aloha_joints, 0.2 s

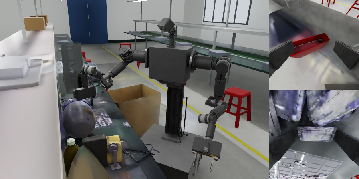R joints 133 -57 70 84 43 -115 -55, 434 -553 17, 1 1 -100, -94 33 0, 86. L joints -78 -90 106 -102 21 44 -22, 569 400 -100, 75 1 -66, 0 -100 -1, 86. Torso joints 502. Base. Head -43 49. Camera 1619 538 730, -82 -45 -34, -48 88 0
[-1.360, -1.574, 1.844, -1.774, 0.359, 0.765, -0.391, 1.00, 2.314, -1.002, 1.216, 1.469, 0.746, -2.007, -0.967, 1.00, 0.502, 0.000, 0.000, 0.000, -0.748, 0.849]

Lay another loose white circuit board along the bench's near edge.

[-1.360, -1.574, 1.844, -1.774, 0.359, 0.765, -0.391, 1.00, 2.301, -1.005, 1.209, 1.479, 0.736, -2.000, -0.964, 0.73, 0.502, 0.000, 0.000, 0.000, -0.748, 0.848]
